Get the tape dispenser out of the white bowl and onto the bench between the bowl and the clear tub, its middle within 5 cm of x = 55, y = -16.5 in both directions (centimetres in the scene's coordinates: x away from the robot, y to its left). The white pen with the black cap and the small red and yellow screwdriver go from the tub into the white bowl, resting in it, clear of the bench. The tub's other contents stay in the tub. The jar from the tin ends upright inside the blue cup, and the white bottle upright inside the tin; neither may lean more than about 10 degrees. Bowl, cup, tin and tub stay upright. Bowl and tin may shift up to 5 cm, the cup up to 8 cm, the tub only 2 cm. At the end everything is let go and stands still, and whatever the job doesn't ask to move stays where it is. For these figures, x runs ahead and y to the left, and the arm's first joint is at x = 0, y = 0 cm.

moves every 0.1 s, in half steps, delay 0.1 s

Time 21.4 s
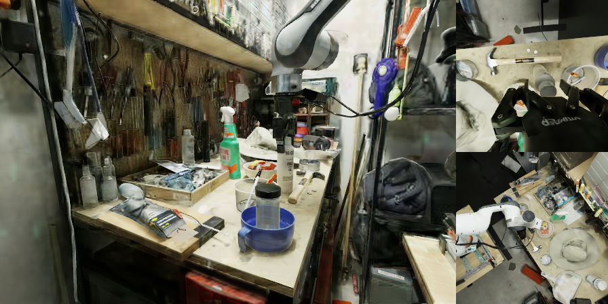C511 R542531416502600498446499416080e611412336

R500506500504500505500
R501506498504500505460
R501506498504500505460
R502506496503500504460
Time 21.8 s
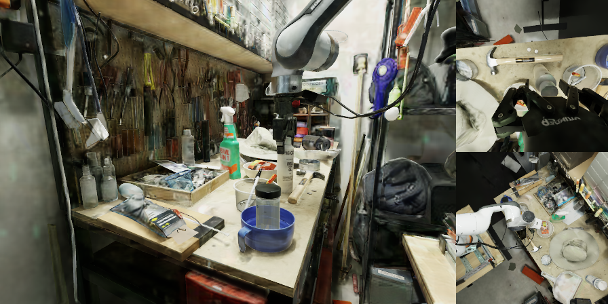C511 R542532417501600499446500416072e611412336

R503502495501500503460
R502498496502500501460
R502494496502500501460
R501496498500500500460
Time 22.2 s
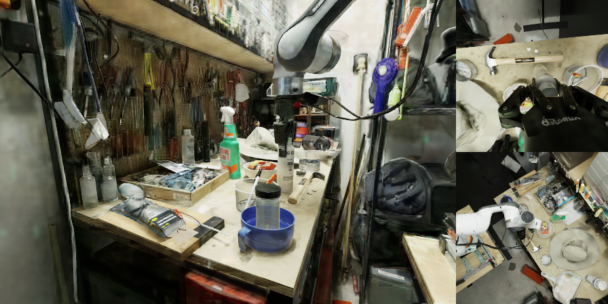C511 R542533416500600500445500416049e611412336

R501496498500500500460
R500496500
R499496502
R499496502
R499496502
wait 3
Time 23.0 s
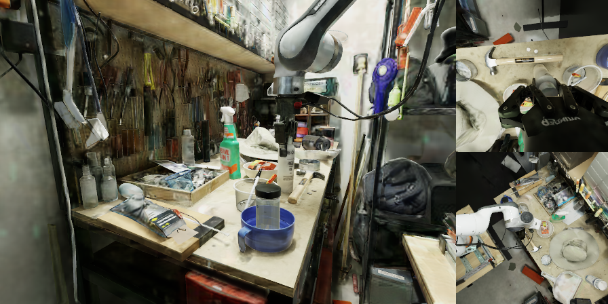C511 R542532416500600500445500416048e612412335

hold
R499474502
R501448503
R502414501
R504390502
R514398517
